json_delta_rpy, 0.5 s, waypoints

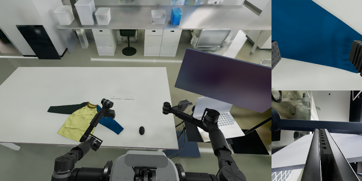R 661 -458 283, 41 -90 -11, 5 -10 99, 0. L 584 345 74, -9 -4 -100, -17 -98 6, 79. Camera -71 23 1336, 64 4 -77, 4 -100 -1

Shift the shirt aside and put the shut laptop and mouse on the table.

{"right": {"position": {"x": 0.0, "y": 2.3, "z": 0.0}, "rotation": {"roll": 0.3, "pitch": 0.0, "yaw": 0.3}}, "left": {"position": {"x": -29.0, "y": -199.8, "z": -15.3}, "rotation": {"roll": 1.5, "pitch": -0.8, "yaw": 4.4}, "grip": 1.00}}
